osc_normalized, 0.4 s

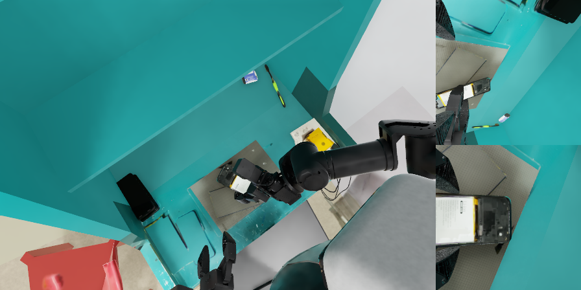R 312 6 31, 34 24 -91, 58 -81 0, 72. L 193 161 132, 79 -35 -51, 13 -71 69, 92. Camera 209 151 1083, 24 -12 -96, -43 -90 0

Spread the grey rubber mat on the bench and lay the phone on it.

[0.003, -0.006, -0.049, 0.000, 0.000, 0.000, -0.13, 0.000, 0.000, 0.000, 0.000, 0.000, 0.000, -0.99]
